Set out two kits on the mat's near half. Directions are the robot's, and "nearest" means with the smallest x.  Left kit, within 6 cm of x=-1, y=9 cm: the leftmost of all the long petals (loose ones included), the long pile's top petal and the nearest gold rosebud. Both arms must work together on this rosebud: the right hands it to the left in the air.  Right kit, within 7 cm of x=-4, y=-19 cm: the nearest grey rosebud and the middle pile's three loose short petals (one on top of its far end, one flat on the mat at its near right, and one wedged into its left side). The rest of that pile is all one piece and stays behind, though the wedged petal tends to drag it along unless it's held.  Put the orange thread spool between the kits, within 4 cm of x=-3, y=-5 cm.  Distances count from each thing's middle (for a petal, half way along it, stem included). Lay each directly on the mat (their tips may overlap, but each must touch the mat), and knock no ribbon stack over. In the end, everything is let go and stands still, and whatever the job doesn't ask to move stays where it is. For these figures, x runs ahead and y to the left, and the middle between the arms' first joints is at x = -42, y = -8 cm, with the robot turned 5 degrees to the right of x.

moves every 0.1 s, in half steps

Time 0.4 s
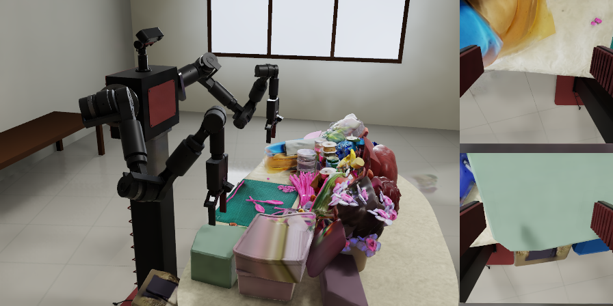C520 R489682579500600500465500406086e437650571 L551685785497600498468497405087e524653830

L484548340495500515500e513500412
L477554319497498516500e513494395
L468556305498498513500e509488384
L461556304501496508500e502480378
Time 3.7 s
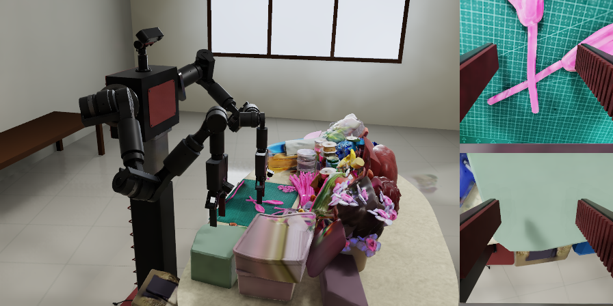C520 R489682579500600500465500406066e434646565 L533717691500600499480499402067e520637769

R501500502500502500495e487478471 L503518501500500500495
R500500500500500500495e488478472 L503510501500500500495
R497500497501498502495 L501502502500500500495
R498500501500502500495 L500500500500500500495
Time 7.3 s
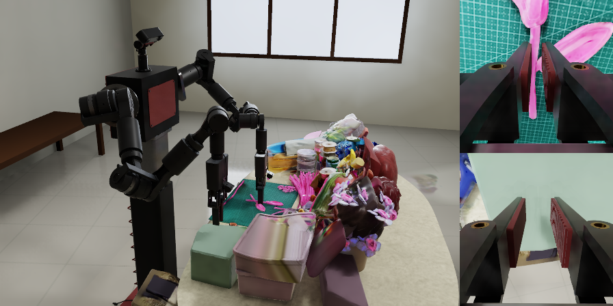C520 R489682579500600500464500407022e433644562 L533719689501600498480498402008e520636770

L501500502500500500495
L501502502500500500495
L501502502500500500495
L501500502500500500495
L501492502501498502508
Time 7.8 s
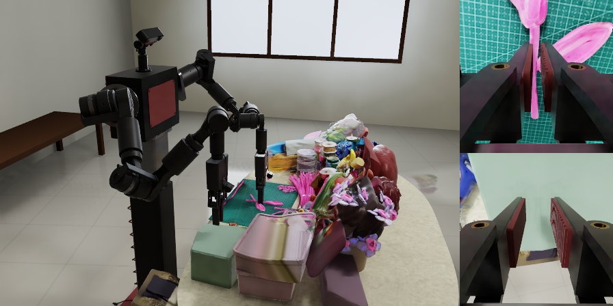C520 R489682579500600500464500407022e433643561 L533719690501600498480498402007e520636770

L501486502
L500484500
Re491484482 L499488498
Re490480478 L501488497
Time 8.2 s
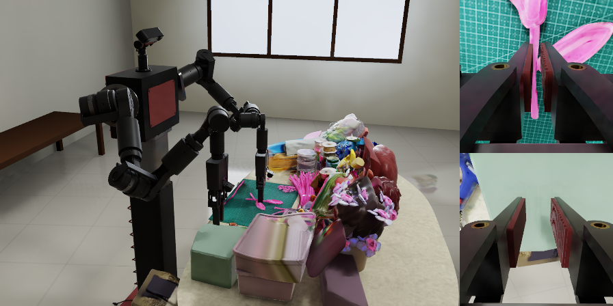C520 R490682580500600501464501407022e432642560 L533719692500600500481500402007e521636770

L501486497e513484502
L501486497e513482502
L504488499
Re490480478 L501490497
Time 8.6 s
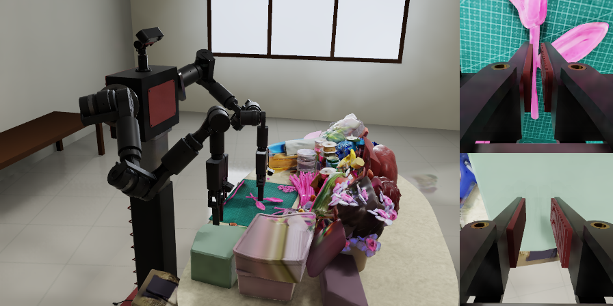C520 R489682579500600500464500407022e432641559 L533716692500600500481500402007e523634770

Re490478478 L501490497
L501490497
L499492498
L499494498
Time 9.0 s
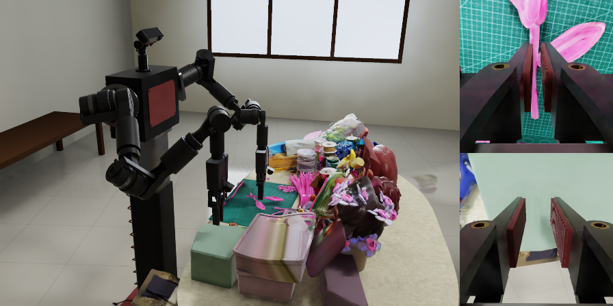C520 R489682579500600500465500407022e431639557 L533715692500600500481500402007e523633770

L501494497e509488501
Re492482484 L501492497e511486500
Re491482482 L501492497
L501494497
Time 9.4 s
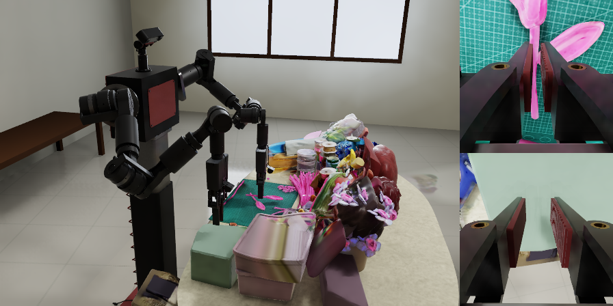C520 R489682579500600500464500407022e430637555 L533714692500600500481500402007e524632770

L501494497
L501492497
L499492498
L499494498
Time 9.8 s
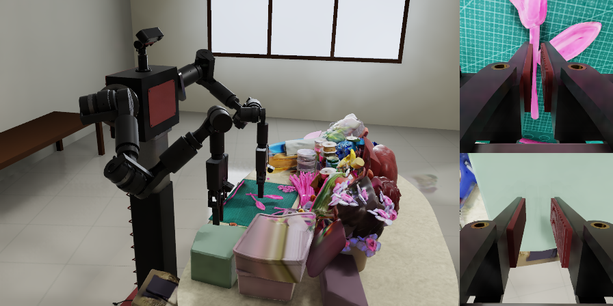C520 R489682579500600500465500406022e430637555 L533713692500600500481500402007e524631770

Re494488489 L501494497
Re493486488 L501494497
L499494498
L499496498
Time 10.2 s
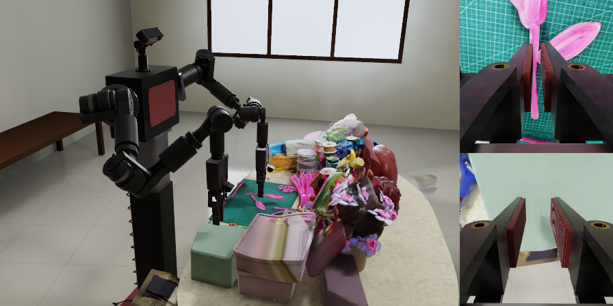C520 R489682579500600500465500406022e429636553 L533712692500600500481500402007e525631770

L501496497e506490500
Le506490500
hold
hold
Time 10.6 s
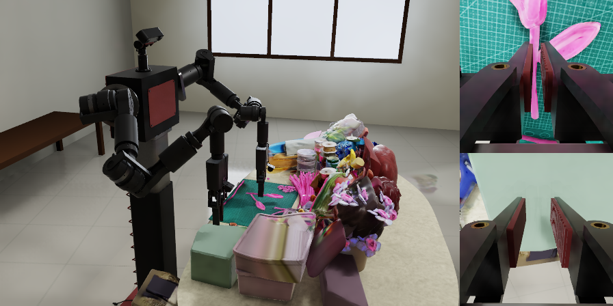C520 R489682579500600500465500407022e429635553 L533711692500600500481500402007e526630771

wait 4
L500502506500504500500e502504506
L501506525500512500500e509512524
L503508550499522503500e518522549
L506512576499532504500e525530574
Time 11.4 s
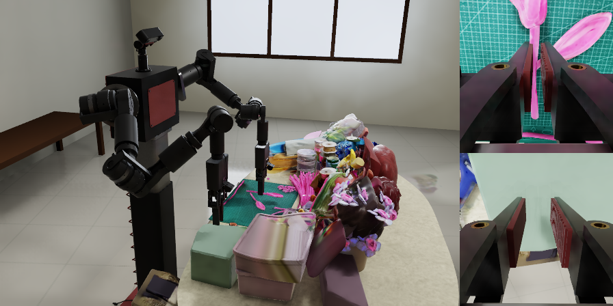C520 R489682579500600500465500407022e429635553 L534711698499600499467499405007e528633778

L510512597499538503500e526534590
L511508611499540503500e523536604
L510504620500542500500e519530612
L508500621499542498500e513524612
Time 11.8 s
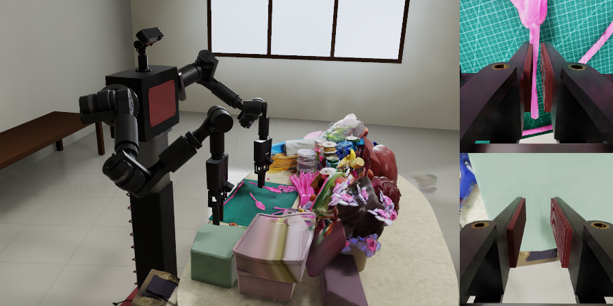C520 R489682579500600500465500407022e429635553 L535712720498600499438498421007e533639798

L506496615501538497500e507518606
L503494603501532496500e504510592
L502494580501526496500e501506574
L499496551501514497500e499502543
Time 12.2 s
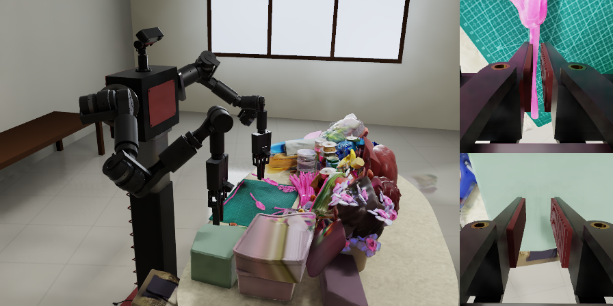C520 R489682579500600500465500407022e429635553 L536711739501600499422500437007e534641815

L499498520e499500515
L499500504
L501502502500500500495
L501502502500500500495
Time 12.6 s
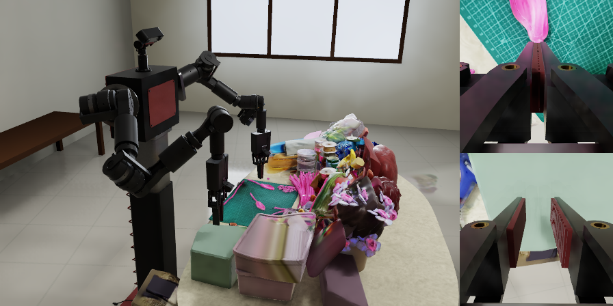C520 R489682579500600500465500407022e429635553 L536711740501600499422500438000e534642817

hold
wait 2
L494510502500500500524
L489516504500500500524
L489516504501500502520
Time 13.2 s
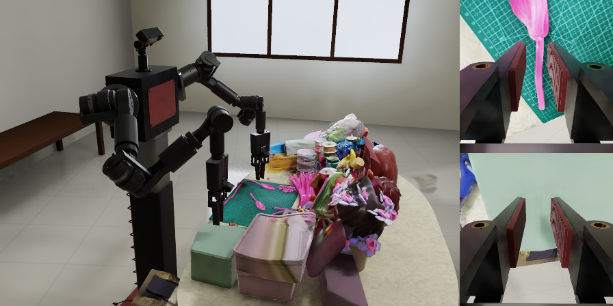C520 R489682579500600500465500407022e429635553 L535712741501600499422500438021e533642818

L491516503
L491516503
L491516503
L492512503
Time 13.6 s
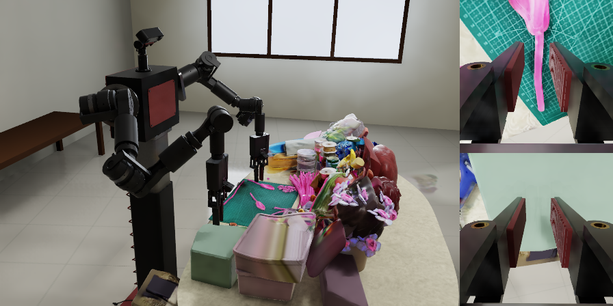C520 R489682579500600500465500407022e429635553 L534716742501600499422500437023e532644820

L497512503
L498512501
L498512501
L498512501
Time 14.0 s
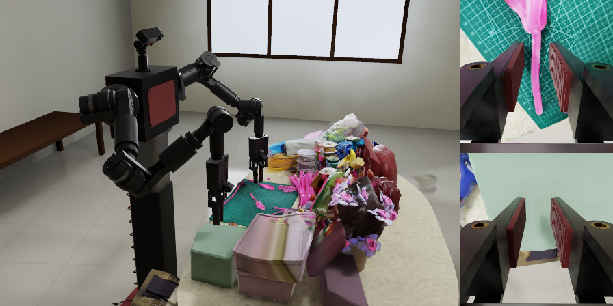C520 R489682579500600500465500407022e429635553 L533718742501600499422500437023e531644820

L498510501
L500510500
L500508500
L500504500500500500495
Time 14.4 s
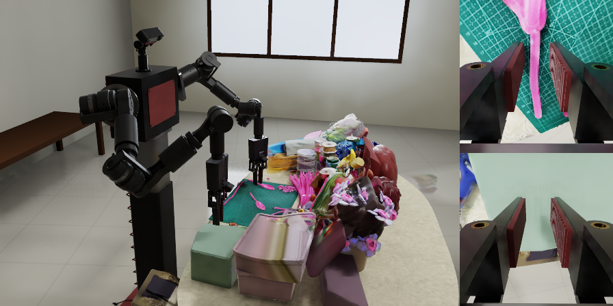C520 R489682579500600500465500407022e429635553 L533719742501600499422500437022e531645820

L500502500500500500495
L500500500500500500491
L500500500500500500491
L500500500500500500492
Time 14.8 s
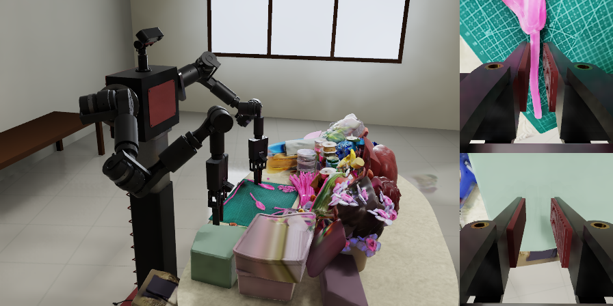C520 R489682579500600500465500407022e429635553 L533719742501600499422500438011e531645821

L500500500500500500495
L500500500500500500495
L500500500500500500495
L500500500500500500495
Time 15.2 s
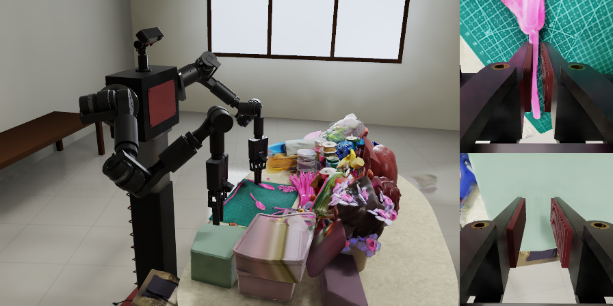C520 R489682579500600500465500407022e429635553 L533719742501600499422500438007e531645820

L500500500500500500495
L502492499500500500506
L504484499
L508484497
L509486497
L505492496
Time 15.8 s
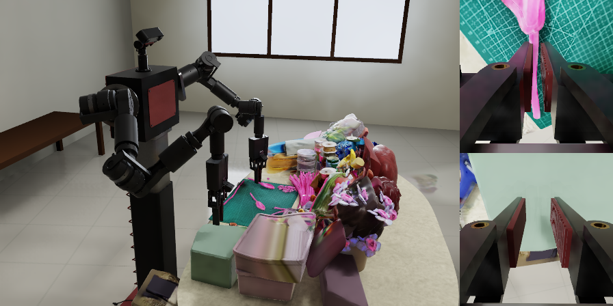C520 R489682579500600500465500407022e429635553 L533718742500600500422500438007e531644820

hold
hold
hold
L504506499
L508514497
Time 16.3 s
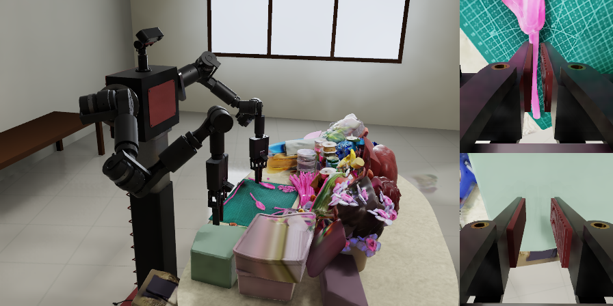C520 R489682579500600500465500407022e429635553 L534718742500600500422500438007e531644820

L506514498
L502512499
L502508499500500500517
L500504500500500500517
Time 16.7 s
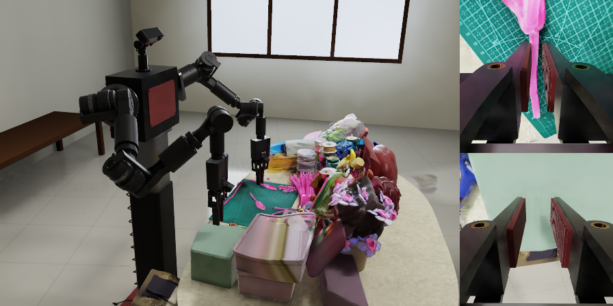C520 R489682579500600500465500407022e429635553 L535719741500600499422500437015e531644820

L500500500500500500514
hold
hold
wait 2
L500488500
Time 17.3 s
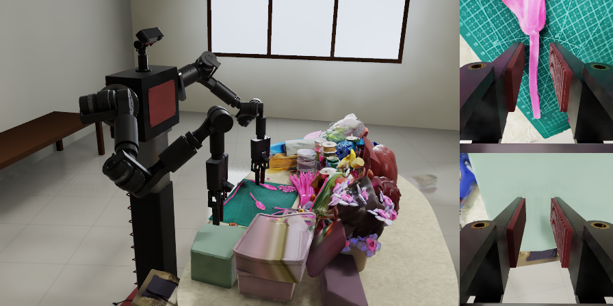C520 R489682579500600500465500407022e429635553 L535719741500600499422500437022e531644819

L500476500
L500472500
L501482497
L501482497
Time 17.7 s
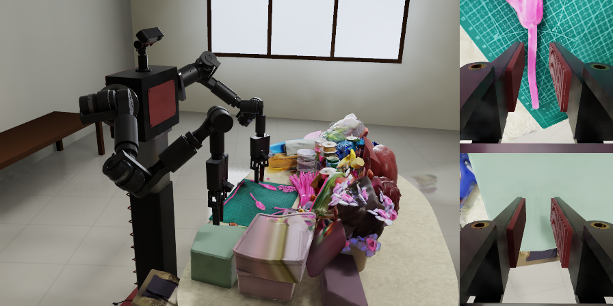C520 R489682579500600500465500407022e429635553 L534716742500600500422500438022e532643819

L500474500
L500472500
L502486499
L502496499
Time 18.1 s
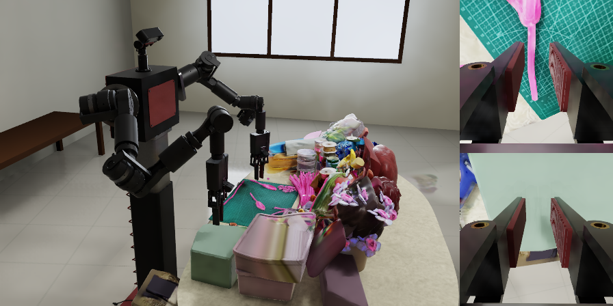C520 R489682579500600500465500407022e429635553 L534712741500600500422500438022e533642817

hold
hold
L498502488500502500500e502500487
L492506454501508502500e501496457
L484508414499516503500e503490420
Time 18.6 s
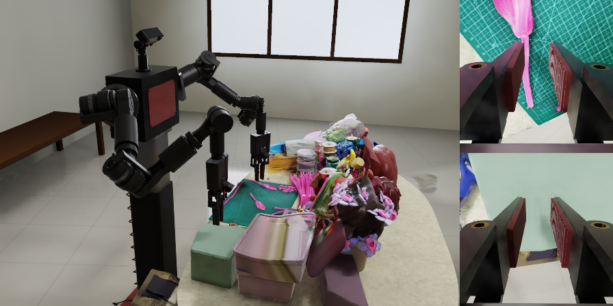C520 R489682579500600500465500407022e429635553 L535712738500600500421500439022e533642815

L477508383499522503500e500482394
L476504368499524503500e494472377
L475496367500524500500e487464375
L478490380501522496500e482460385
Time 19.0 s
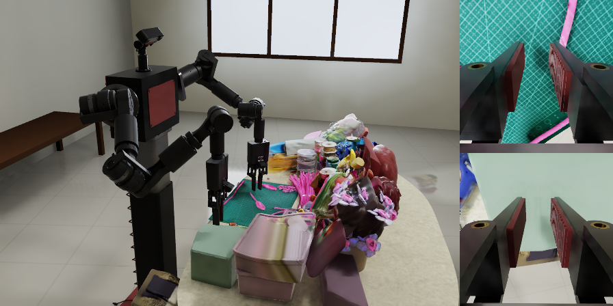C520 R489682579500600500465500407022e429635553 L529713710498600500410499456022e532636789

L483488406498516494500e481464413
L490490442499510496500e487476447
L496494476e494490477
L500498494
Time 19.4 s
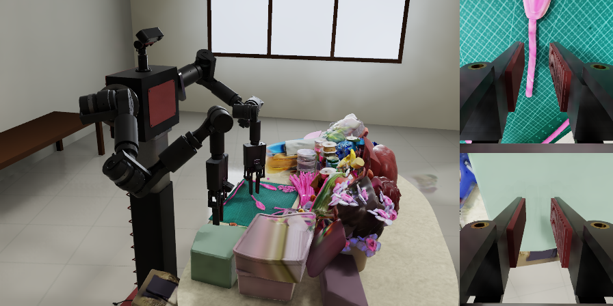C520 R489682579500600500465500407022e429635553 L526712699500600499407500462022e529632778

hold
hold
hold
L503512501
L504522501
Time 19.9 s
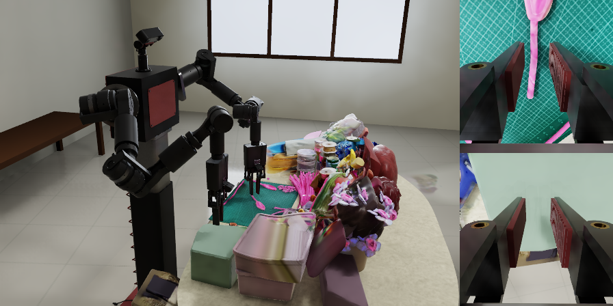C520 R489682579500600500465500407022e429635553 L527712698501600499407500462022e529632778

L503516501
L503514501
L504518499
L503516501
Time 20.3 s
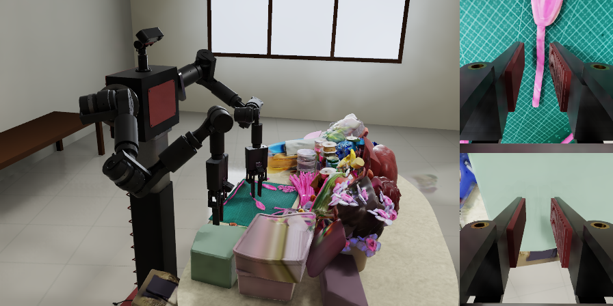C520 R489682579500600500465500407022e429635553 L529715698501600499408501462022e529632778

L500514500
L500516500
L500510500
L500510500
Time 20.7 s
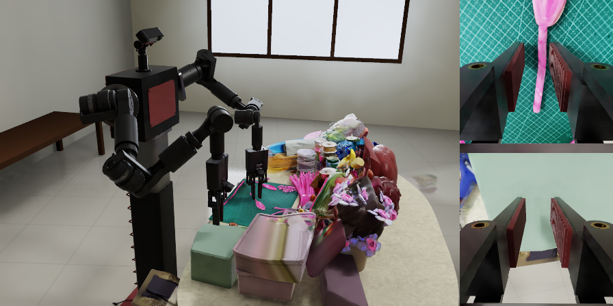C520 R489682579500600500465500407022e429635553 L529718698501600499408501462022e529633779

L500512500
L499510503
L498504501500500500495
L500502500500500500495
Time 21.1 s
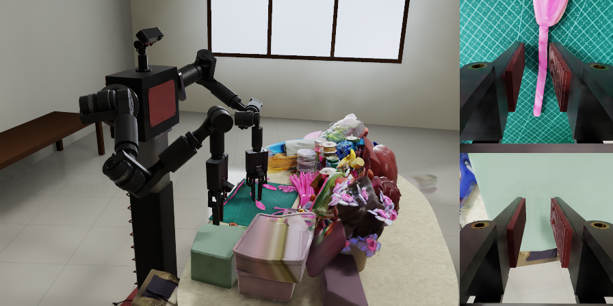C520 R489682579500600500465500407022e429635553 L529719699501600499408501462020e528634779

L500500500500500500491
L500500500500500500491
L500500500500500500493
L500500500500500500495
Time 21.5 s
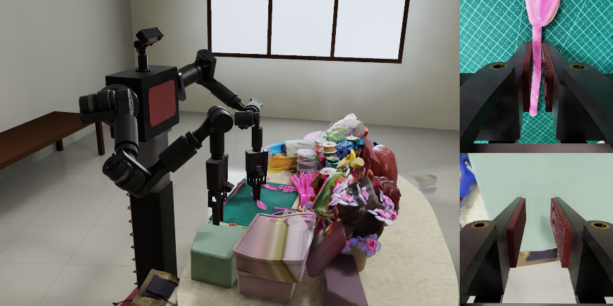C520 R489682579500600500465500407022e429635553 L529719699501600499408501462007e528634779

L500500500500500500495
L500500500500500500495
L500500500500500500495
L500500500500500500495
L500500500500500500506
L500492494
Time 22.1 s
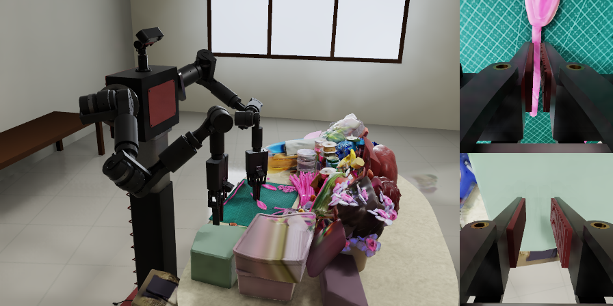C520 R489682579500600500465500407022e429635553 L529719698501600499408501462006e528634779

L499484485
L500486487
L499492492
L498498494
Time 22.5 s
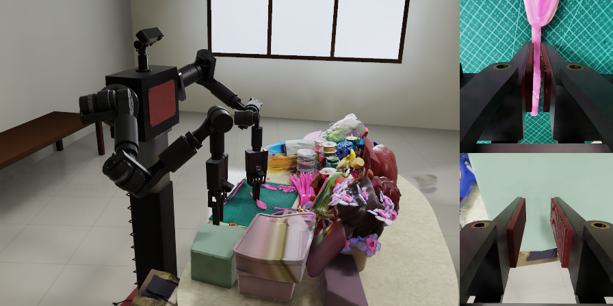C520 R489682579500600500465500407022e429635553 L529718697501600499408500462006e528633777

L498498494
L499498496
L501498496
L501498496
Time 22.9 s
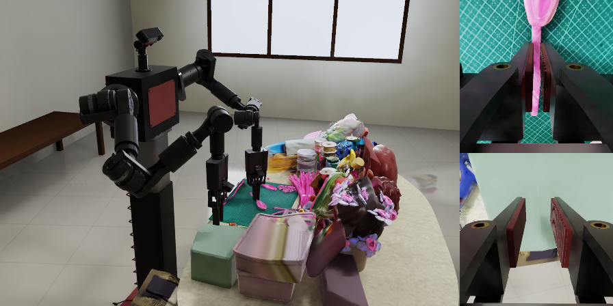C520 R489682579500600500465500407022e429635553 L529718696501600499408500462006e527633776

L499498496
L498498494
L498498494
L500498494
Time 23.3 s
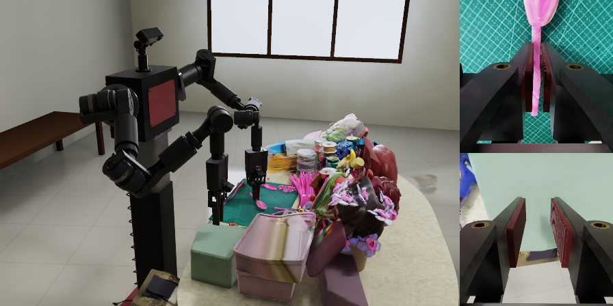C520 R489682579500600500465500407022e429635553 L528717695501600499408500462006e527632775

L501498496
hold
hold
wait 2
L498504490
